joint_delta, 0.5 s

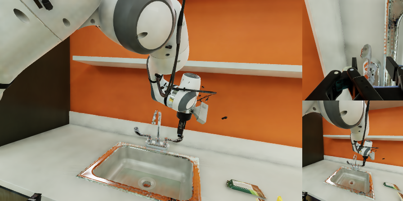R joints -58 47 36 -94 -15 155 -113, 713 -311 245, 45 8 -89, -89 7 -45, 50. Camera -88 -352 521, 95 27 -14, 28 -96 7

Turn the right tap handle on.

R556571457574486523502499
